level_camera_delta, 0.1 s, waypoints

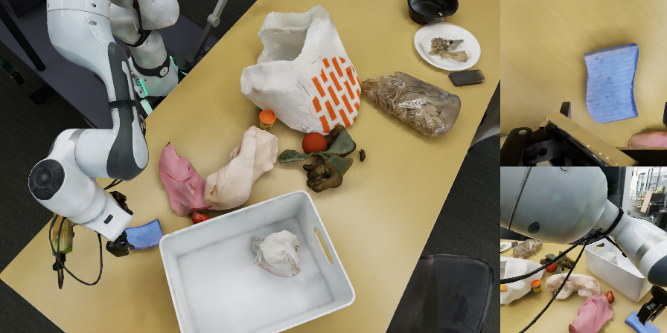R -302 926 285, 14 99 3, -18 0 98, 88. Camera 1012, 0 89 45, 100 0 0

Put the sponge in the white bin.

R505532506500501501501
